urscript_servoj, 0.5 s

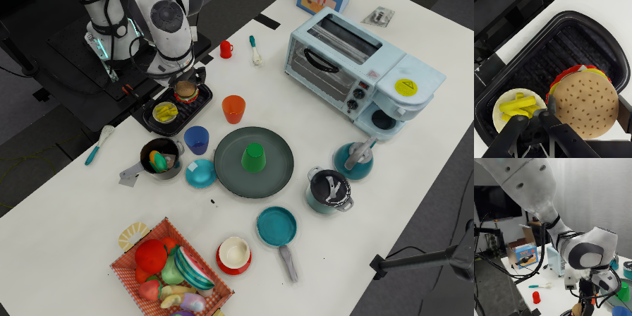R joints 21 0 -28 -148 11 136 26, 382 -19 113, -20 16 -97, 65 76 -1, 62. Camera 926 -401 880, -29 35 -89, 76 66 1
servoj([0.3744, -0.0087, -0.4881, -2.5862, 0.1891, 2.3649, 0.4538])
rq_move(75)

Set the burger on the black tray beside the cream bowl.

servoj([0.4056, 0.0078, -0.4558, -2.7071, 0.3142, 2.5174, 0.4744])
rq_move(190)
